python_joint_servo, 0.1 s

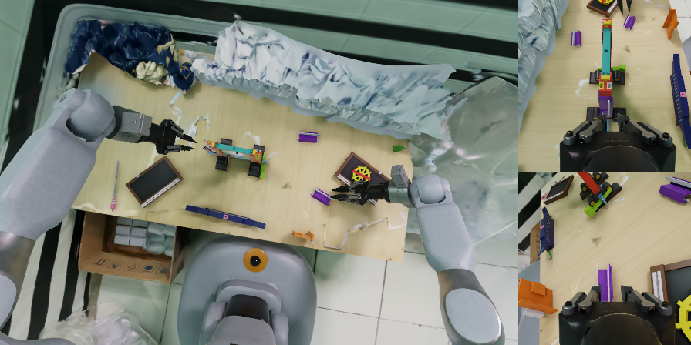R joints -159 -49 71 49 88 -7 -77, 497 -244 37, -16 75 -64, 76 -31 -56, 30. L joints 121 57 -51 -66 -80 -12 67, 570 232 220, 0 -51 -86, -100 3 -2, 17. Camera 473 15 987, 6 2 -100, 15 -99 -1
right.servo_j([-2.774, -0.852, 1.245, 0.848, 1.529, -0.120, -1.340])
right.gripper.move(0.030)
left.servo_j([2.103, 0.995, -0.889, -1.146, -1.388, -0.205, 1.171])
left.gripper.move(0.017)

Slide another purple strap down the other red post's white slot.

right.servo_j([-2.784, -0.859, 1.249, 0.864, 1.534, -0.119, -1.314])
right.gripper.move(0.017)
